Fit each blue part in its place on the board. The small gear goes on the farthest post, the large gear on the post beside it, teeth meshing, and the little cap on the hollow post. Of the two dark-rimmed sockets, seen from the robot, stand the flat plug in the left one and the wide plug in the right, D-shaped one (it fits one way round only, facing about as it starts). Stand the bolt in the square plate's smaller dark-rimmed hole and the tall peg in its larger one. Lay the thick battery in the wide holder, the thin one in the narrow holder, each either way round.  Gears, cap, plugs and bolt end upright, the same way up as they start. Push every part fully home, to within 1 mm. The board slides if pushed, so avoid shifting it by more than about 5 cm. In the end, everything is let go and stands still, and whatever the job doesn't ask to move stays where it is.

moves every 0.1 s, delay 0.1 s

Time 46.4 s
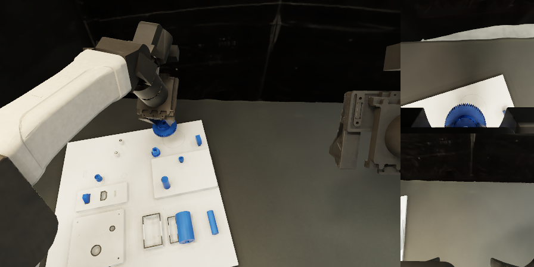C553 R558583300503568573600500495073 L471614344506589546599500488030

L454489483502493510490
L453485489505493510490
L452480494509493509490
L458478498510494508490
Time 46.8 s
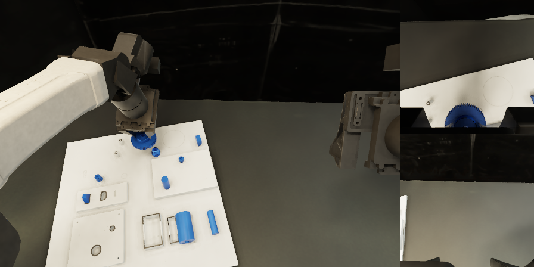C553 R558583300503568573600500495073 L458616336495591540600508494030

L459482500511494508490
L463487502510495508490
L471490503509496507490
L478495506508497505490
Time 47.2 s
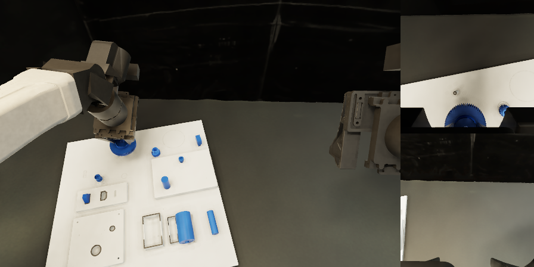C553 R558583300503568573600500495073 L446616332488590542599514499030

L485497509508498504490
L488498509507498503490
L491492510507498503490
L492491511506498503490
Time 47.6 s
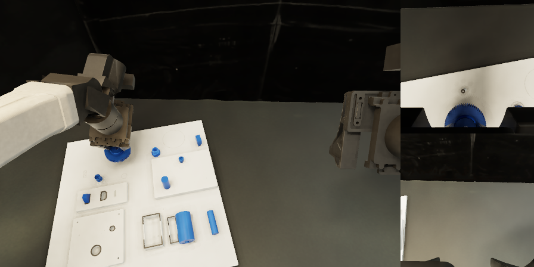C553 R558583300503568573600500495073 L443621331485589542599516500030

L493493510505498503490
L493496508503498503490
L493499507502499503490
L493502506501499503490
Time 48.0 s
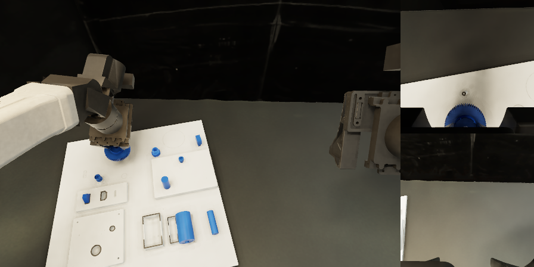C553 R558583300503568573600500495073 L442621332485589544599517501030

L494505505500499503490
L494506505500498503490
L494506505500498503490
L494505505500498503490
L494504505501498503490
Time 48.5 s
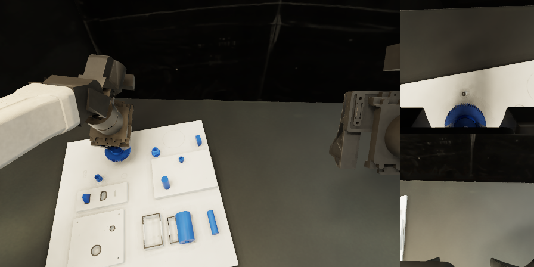C553 R558583300503568573600500495073 L442621332484589543599517501030

L494503505501498503490
L495502505
L496501504
L497499504
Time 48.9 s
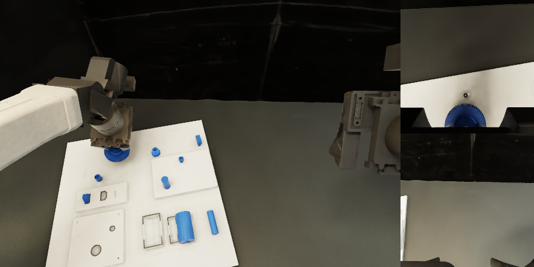C553 R558583300503568573600500495073 L441623332482588543598519502030

L499497503
L500496503
L501497503
L501497502
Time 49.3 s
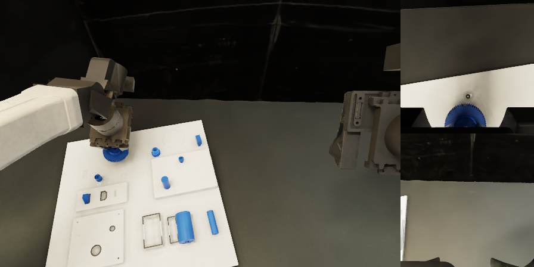C553 R558583300503568573600500495073 L441623332481588543598520502030

L501497502
L501497502
L501497502
L501498502
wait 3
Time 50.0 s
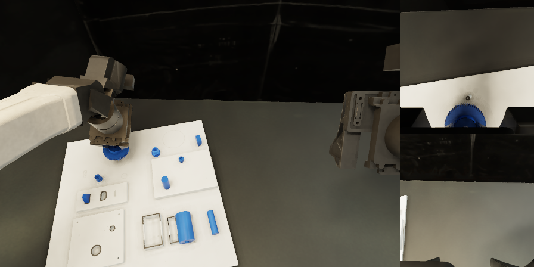C553 R558583300503568573600500495073 L441622333481588544598520503030

hold
L500502499499502500490
L499504499498503501490
L499506498497503501490
L499508498497503501490
L500509498497502501490
L500508498497502500490
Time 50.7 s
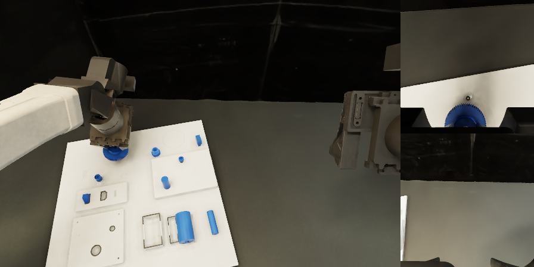C553 R558583300503568573600500495073 L440623333481588543598521501030

L500506498
L500504498
L501503498
L501503498
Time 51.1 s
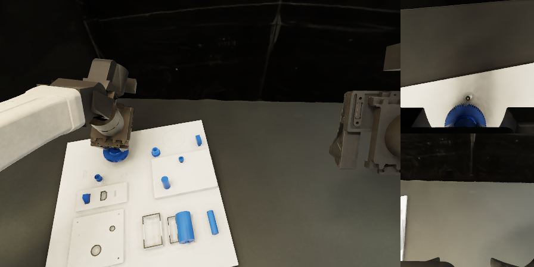C553 R558583300503568573600500495073 L440624333481589542598522500030

L501503498
L501503498
L501503499
L502502499
L502502499
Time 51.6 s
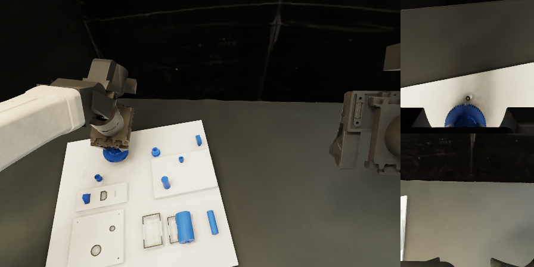C553 R558583300503568573600500495073 L440625333481589542598522499030

L501501499
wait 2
L500501499500499497490
L500501499499499494490
L498501500499498489490
L498501500499498486490
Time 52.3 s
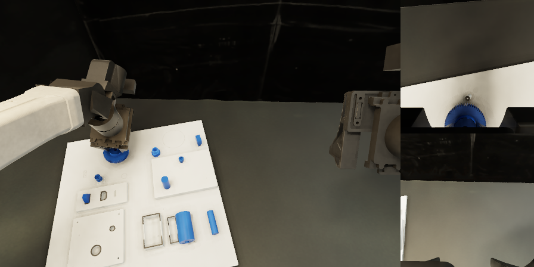C553 R558583300503568573600500495073 L440625333484590541598518499030

L500501501500497484490
L500500501500497485490
L501501501501497489490
L501503501501498494490
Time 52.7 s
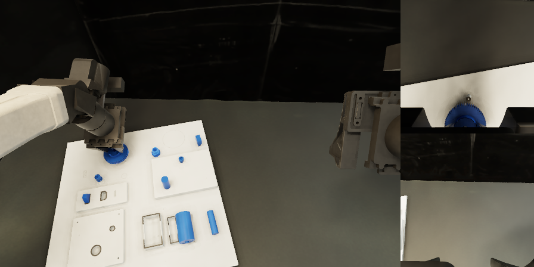C553 R558583300503568573600500495073 L439626333497592539600503500030

L501506500501498497490
L501508501
L500510501
L500512501
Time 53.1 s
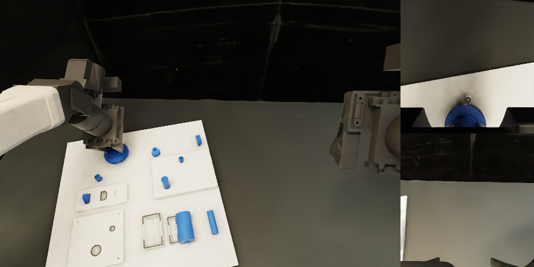C553 R558583300503568573600500495073 L439627333500592539600501500030

L500511501
L500509501
L500507501
L500505501
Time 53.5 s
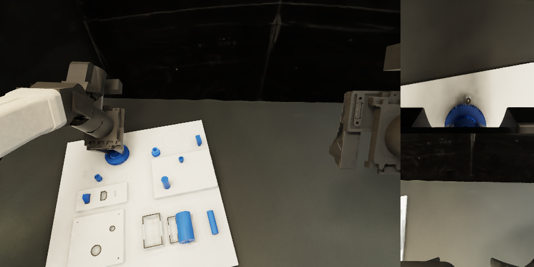C553 R558583300503568573600500495073 L439628333500592539600500500030

L500504501
L500502501
L500502500
L500502501
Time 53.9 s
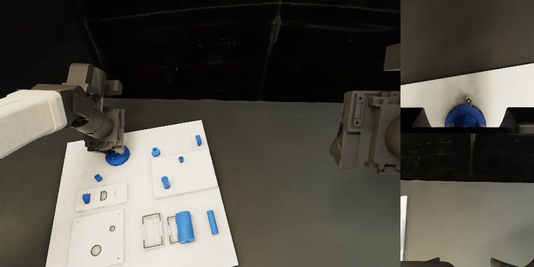C553 R558583300503568573600500495073 L439629333500592539600500501030

L499502501
L500502500
L500502501
L500502501
L499502500
L499502500
L500502500
L500501501501500500523
L500500501501500500523
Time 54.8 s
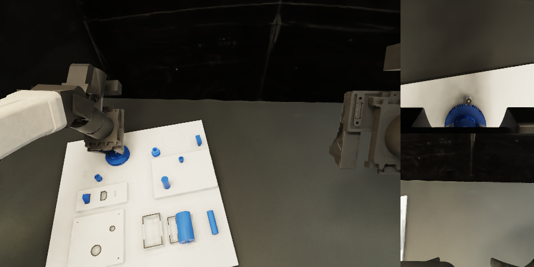C553 R558583300503568573600500495073 L439629333500592539600500502032

L499500500501500501519
L499500496
L499491495499500501500
L499482496500500501500
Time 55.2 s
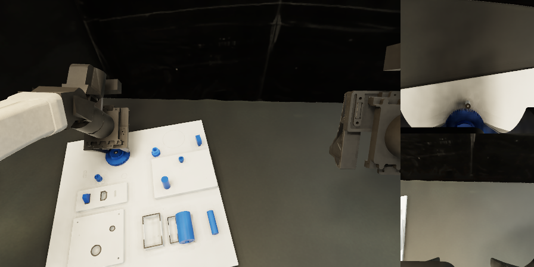C553 R558583300503568573600500495073 L440629335500591542600499502054

L499477496501500501500
L499472496
L507465495501501500500
L516458495501503500500
L530457495500505500485
L542460494500507501485
L544466490498508501500
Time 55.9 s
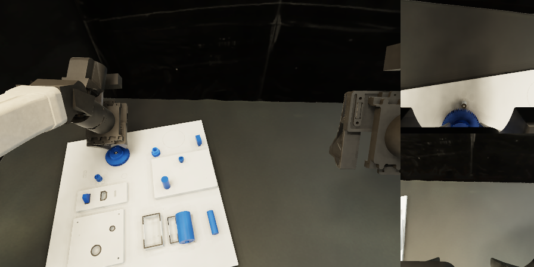C553 R558583300503568573600500495073 L443625336501590543600498501038

L541476486496507501496
L500500500500500500489
L500500500500500500500
L495501500
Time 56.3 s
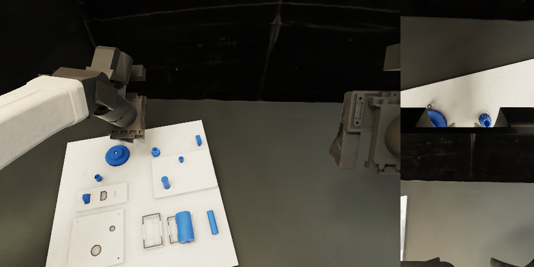C553 R558583300503568573600500495073 L454621336506589545600496494029

L501498497
L503498496
L502499496
L500500498499500501500
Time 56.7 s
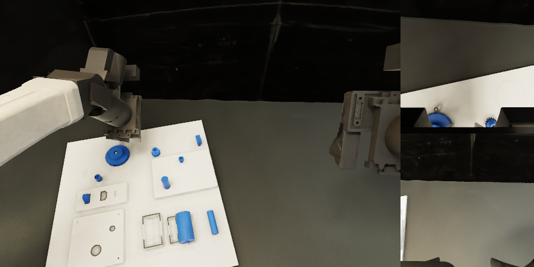C553 R558583300503568573600500495073 L452621338505589546600496496028

L500501498
L500501498
L500501497
L501501497
L501501496
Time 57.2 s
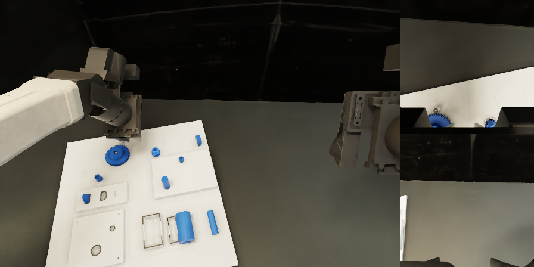C553 R558583300503568573600500495073 L453622338505588547600496496028

L500501496
L500500497
L500500497
L500500497
L500499497
L500499497
L500499498
hold
L501498501
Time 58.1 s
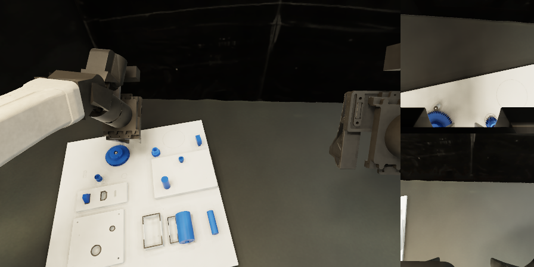C553 R558583300503568573600500495073 L452622337505589545600496497028

L501498501
L501498502
L506491500502501500500
L510485498
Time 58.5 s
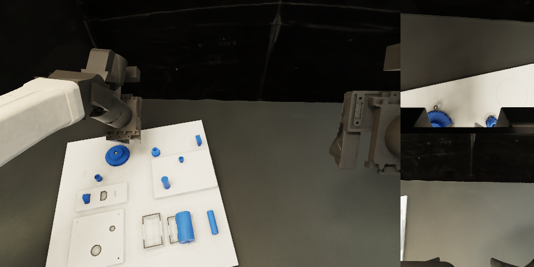C553 R558583300503568573600500495073 L453622337505589545600496496028

L519485494499503501500
L523485492498504501500
L520488492498503502500
L514500491496501502500
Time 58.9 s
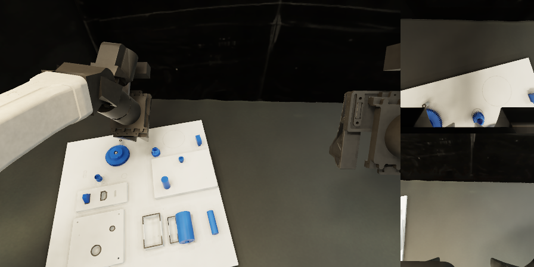C553 R558583300503568573600500495073 L460618336508589544600496491028

L507508490494500503500
L503511492494499503500
L502511494495499503500
L503508495496499503500
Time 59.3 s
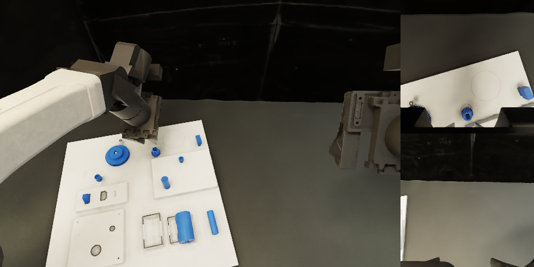C553 R558583300503568573600500495073 L464619333508591540599497488028

L503505497498499502500
L501506498498499502500
L498507498498498502500
L497508499498498502500
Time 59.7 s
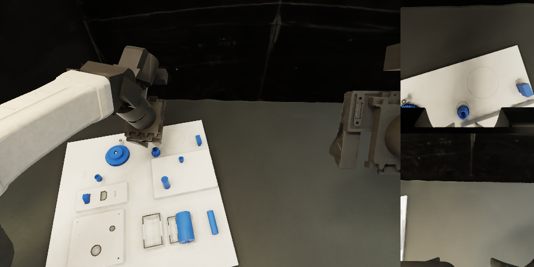C553 R558583300503568573600500495073 L465621332507593537599498488028

L496505500
L497502501
L497500501
L497500502
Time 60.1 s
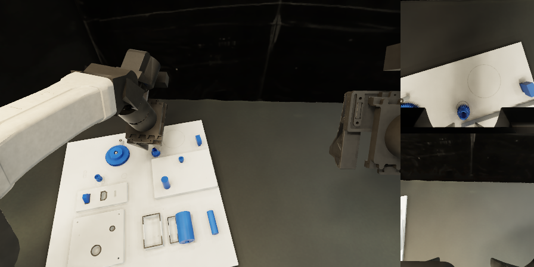C553 R558583300503568573600500495073 L465623332506593535599498488028

L497500501
L497500501
L498500501
hold
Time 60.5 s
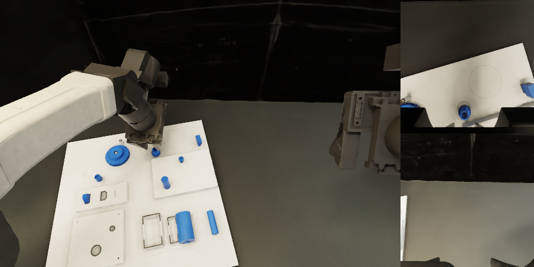C553 R558583300503568573600500495073 L465623332505593535599499489028

hold
hold
L500505502
L500509503
L500509503
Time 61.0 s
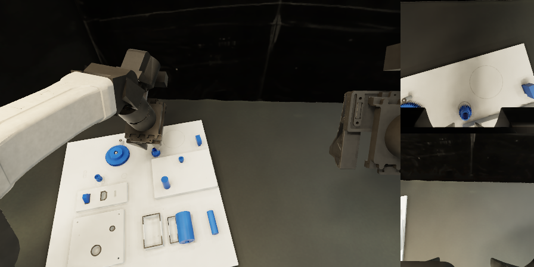C553 R558583300503568573600500495073 L465623332504593535599499489028

L500510505
L500509506
L501510507
L501509508
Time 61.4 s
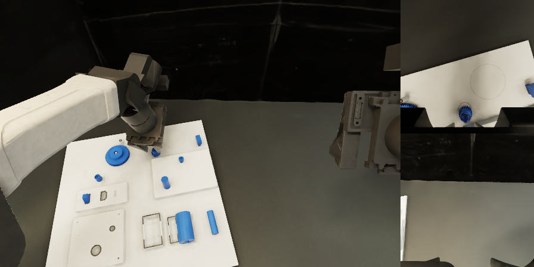C553 R558583300503568573600500495073 L465626332504594534599500489028

L501509508
L501509508
L501507507
L500506506
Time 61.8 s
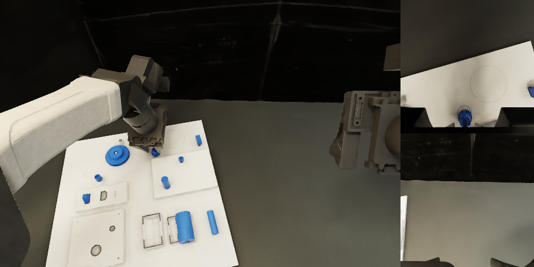C553 R558583300503568573600500495073 L465627333504594534599500489028

L500505505
L500504505
L501504504
L500504504
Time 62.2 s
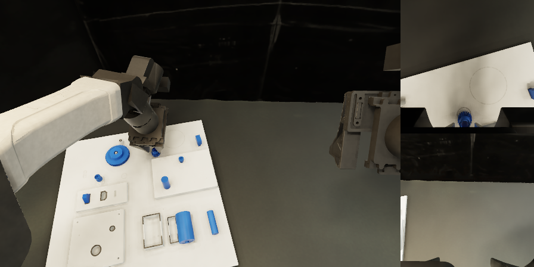C553 R558583300503568573600500495073 L465628333504594534599500489028

L500504503
L500505500
L500504498
L500503498
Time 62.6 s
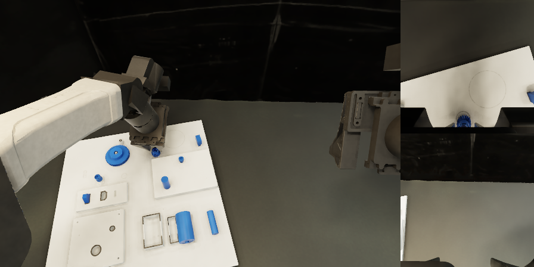C553 R558583300503568573600500495073 L465628334505593536599499489028

hold
hold
hold
L500500499500501500479
L500500499500501500479
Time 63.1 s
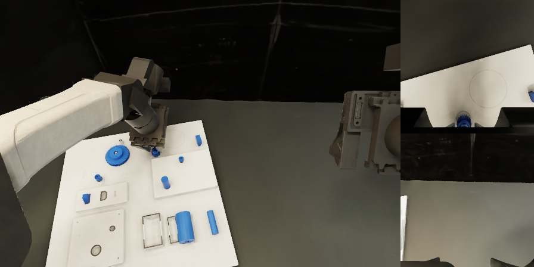C553 R558583300503568573600500495073 L465629334505593536599499489023

L500500499500501500491
L500500499500501500495
L500500499500501500495
L500500499500501500495
L500487500501501499490
L501474502503501499490
